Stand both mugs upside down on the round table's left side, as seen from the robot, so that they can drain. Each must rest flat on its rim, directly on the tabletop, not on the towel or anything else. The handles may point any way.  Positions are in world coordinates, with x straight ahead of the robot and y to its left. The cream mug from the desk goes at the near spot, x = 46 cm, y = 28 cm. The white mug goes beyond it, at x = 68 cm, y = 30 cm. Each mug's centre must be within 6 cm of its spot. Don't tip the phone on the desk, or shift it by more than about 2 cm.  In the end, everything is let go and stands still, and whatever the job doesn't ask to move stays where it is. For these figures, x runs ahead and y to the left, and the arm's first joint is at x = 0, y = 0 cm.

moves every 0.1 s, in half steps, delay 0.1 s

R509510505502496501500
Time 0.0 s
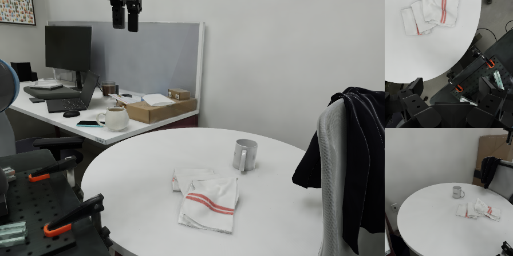C518 R463492391498600498492498400085

R518520510504494501500
R542542521510488503500
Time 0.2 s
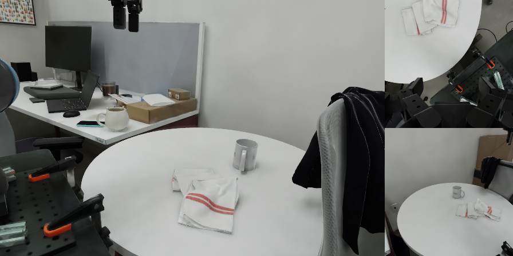C518 R465493392498600499493499400085

R556558528513484504500
R580582539522474503500
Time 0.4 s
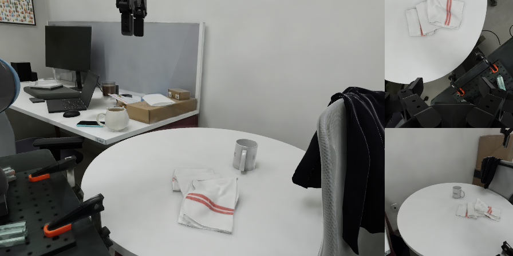C518 R470497394497600503498503400085

R591596545527470500500
R602608550530466497500
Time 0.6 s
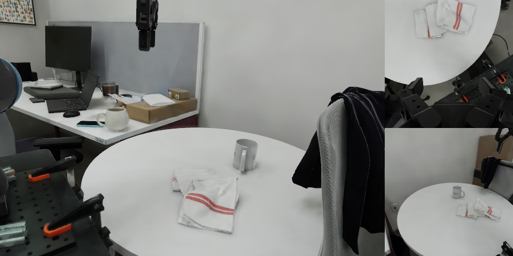C518 R478505398497599511507512401085

R604610551531466493500
R604612551533464487500
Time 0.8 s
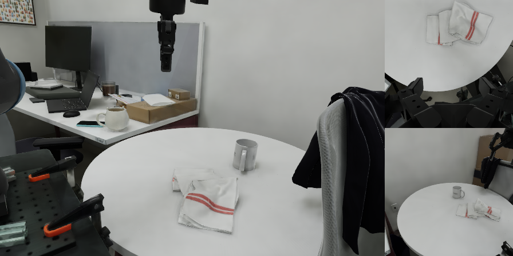C518 R488515403498598521518521404085

R602612548534464483500
R598612547536462480500
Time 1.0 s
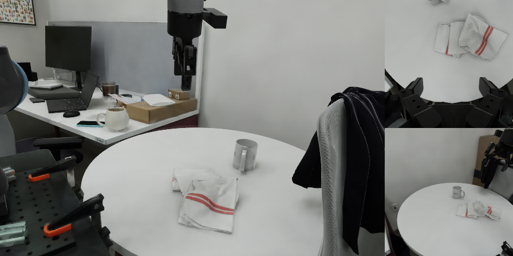C518 R497524408500595531531530409085

R599610545535462475500
R595610544535462467500
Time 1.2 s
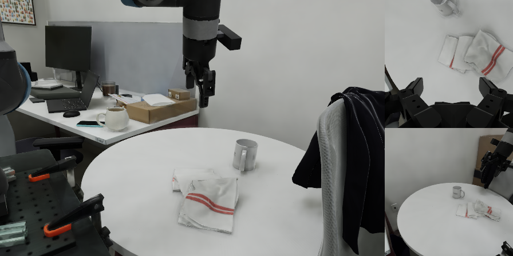C518 R507534412503591542544537418085

R595608544535462463500
R588606540534462456500
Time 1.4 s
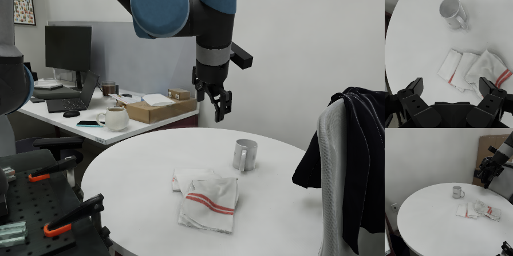C518 R516543416508585552558539428085

R587602537534462452500
R578598532530464444500
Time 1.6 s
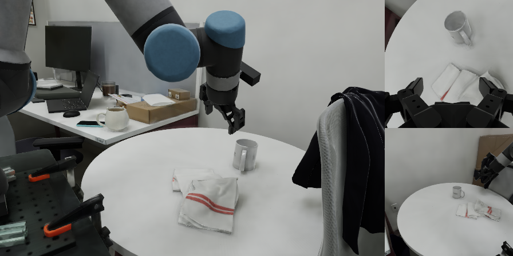C518 R524552420514577562571536440085

R573596533527464441500
R564594530521468439500
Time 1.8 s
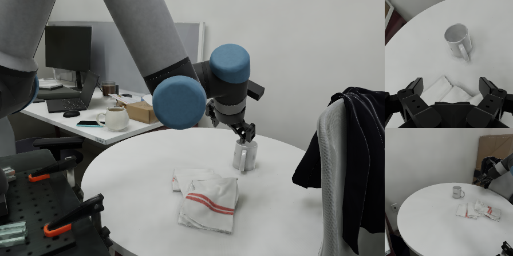C518 R531560423520568571584526451085

R560592531518470441500
R544582528512478454500
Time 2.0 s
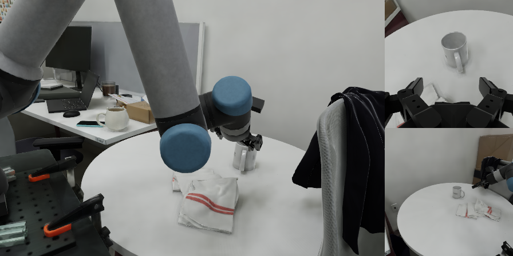C518 R537568426525559577591511461085

R531574528508486469500
R514552521502494488500
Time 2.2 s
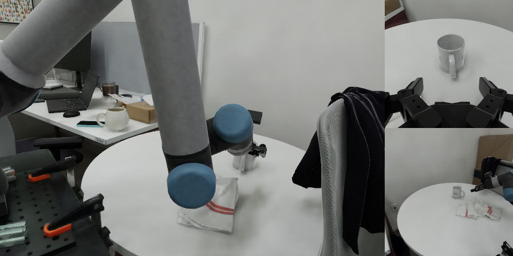C518 R541575428528553580594501466085

R507540519
R499518510
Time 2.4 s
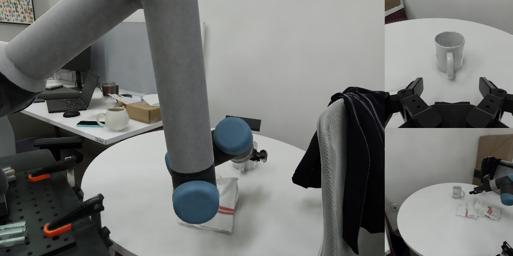C518 R542578430528553580595499467085

R496512505
R496504501
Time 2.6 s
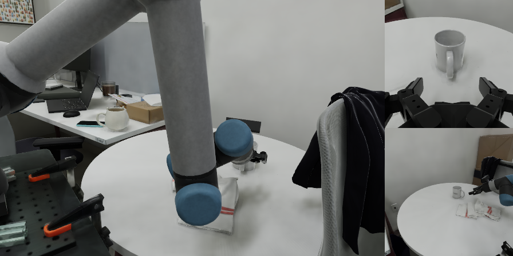C518 R542579430528553580595499467085

R496504501
R496504501
R496504501
R497504501
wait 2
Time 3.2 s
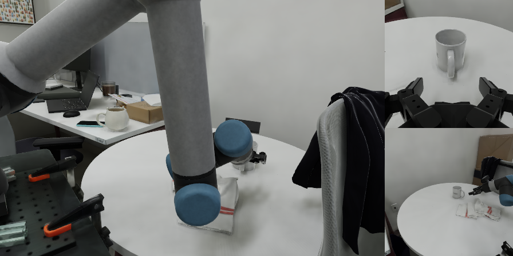C518 R542579431528553580595500467085

hold
hold
R502504507500500500460
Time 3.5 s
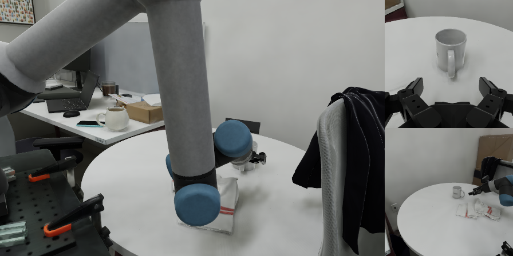C518 R542579431528553580595500467085

R506510514500500500460
R514522536500502500460
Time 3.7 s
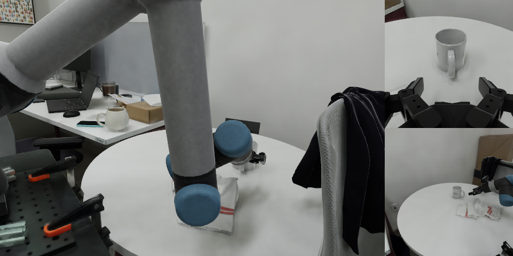C518 R542580432528553580595500467069

R521530548502502501475
R523536560502500501490
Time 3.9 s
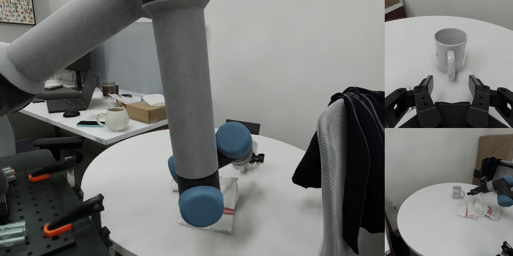C518 R543583436528553580594500467044

R523536560
R518530550
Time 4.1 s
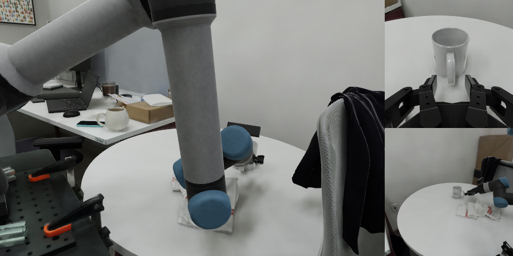C518 R546586441528553580594501467045

R514524536
R509514519
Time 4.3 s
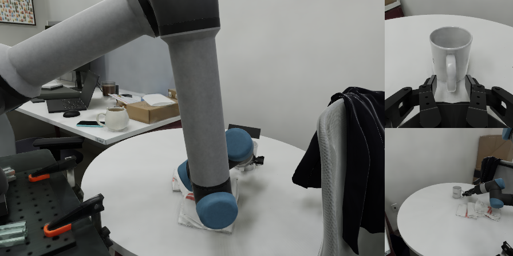C518 R547588445528553580594501467045

R506508514
R503502505
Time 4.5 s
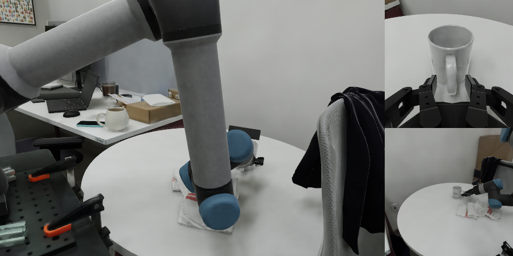C518 R547589446528553580594501467045

hold
hold
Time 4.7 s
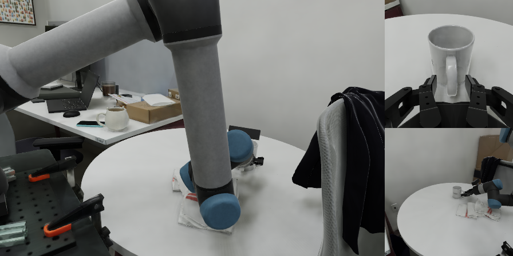C518 R547590446528553580594501467045

hold
R502500501500500500460
